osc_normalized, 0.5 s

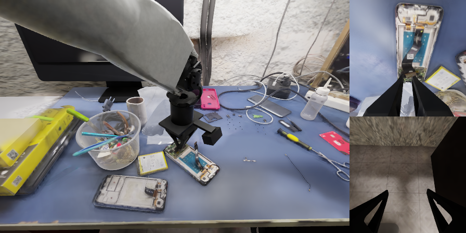R 425 -298 -393, 67 1 -75, 4 -100 1, 89. L 464 45 25, -1 0 -100, -75 66 0, 19. Base. Camera 152 62 362, 79 0 -61, 0 -100 -1

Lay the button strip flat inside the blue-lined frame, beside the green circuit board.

[0.000, 0.000, 0.000, 0.000, 0.000, 0.000, -0.98, 0.003, -0.413, 0.041, 0.013, -0.004, 0.360, 0.56, 0.000, 0.000, 0.000]
